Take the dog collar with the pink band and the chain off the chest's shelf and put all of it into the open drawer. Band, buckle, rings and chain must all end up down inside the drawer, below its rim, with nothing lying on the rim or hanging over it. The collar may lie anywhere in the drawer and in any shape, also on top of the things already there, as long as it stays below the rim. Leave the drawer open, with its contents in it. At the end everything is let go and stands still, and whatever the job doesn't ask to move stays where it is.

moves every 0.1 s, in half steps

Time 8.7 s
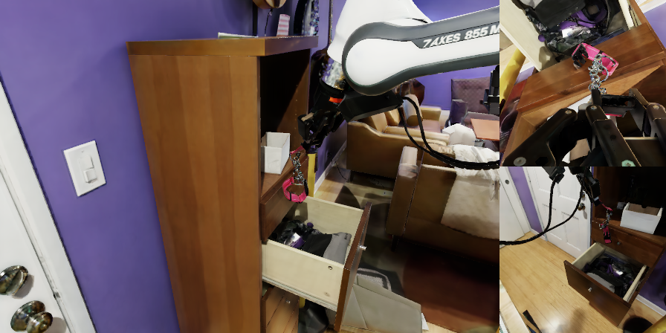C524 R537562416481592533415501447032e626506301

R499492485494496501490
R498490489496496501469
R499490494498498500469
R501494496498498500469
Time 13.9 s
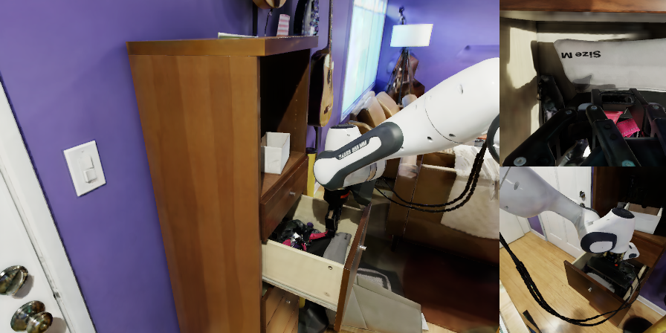C524 R564646438502600499452500412033e603526340

R502526511
R500520510
R500516510
R500514510
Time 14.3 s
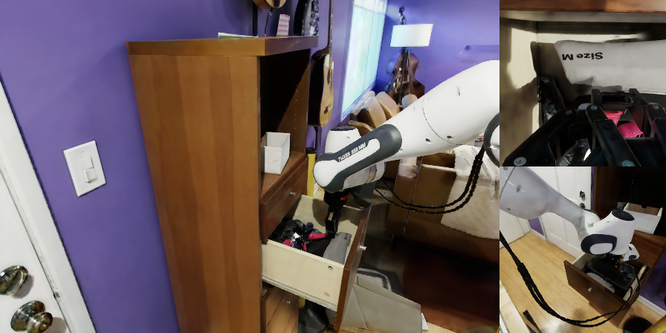C524 R564647438502600499452500412033e603526341

R500512510
R500512510
R501512506
R501510504
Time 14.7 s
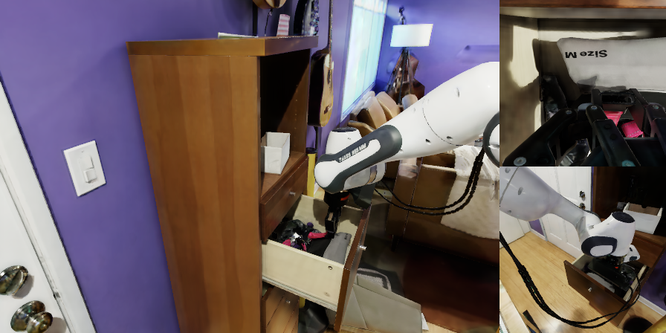C524 R564648439501600500452500412033e603527341

R500506500
hold
R499498496
R501498496
R501498496
R501498496
R501498496
R501498496
R501496496
R500496498
R500496498
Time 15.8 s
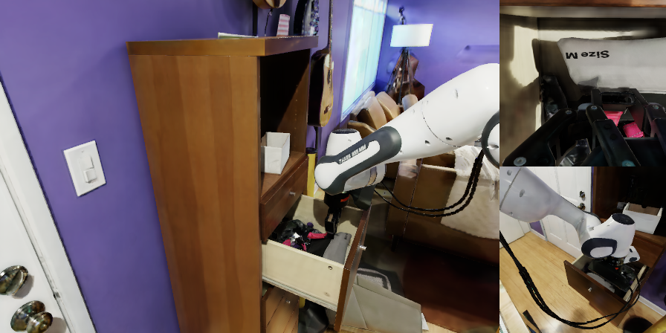C524 R564649440500600500452500412033e603527342

R500494498500500500534
R500494498500500500534
R500490498500500500534
R500486498500500500527
